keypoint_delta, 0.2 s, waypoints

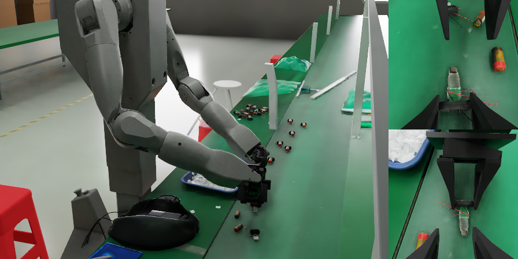R 213 802 1455, 10 69 72, 99 0 -14, 36. L 236 852 1507, -16 53 -83, -98 0 19, 32. Base. Camera 876, 0 34 94, 100 0 0

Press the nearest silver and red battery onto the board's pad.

R487493513499521479507522472 L517500508523501497460500507
